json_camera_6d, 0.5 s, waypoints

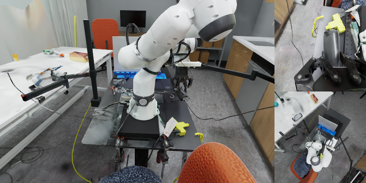R 268 9 966, 1 100 0, -99 1 -10, 48. Camera 563, 1 -88 -48
{"arm": {"position": [0.268, 0.009, 0.966], "rotation": [0.102, -0.006, -0.995, -0.995, 0.007, -0.102], "gripper": 0.048}}

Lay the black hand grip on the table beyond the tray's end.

{"arm": {"position": [0.142, -0.163, 0.993], "rotation": [-0.189, -0.011, -0.982, -0.970, -0.156, 0.188], "gripper": 0.008}}
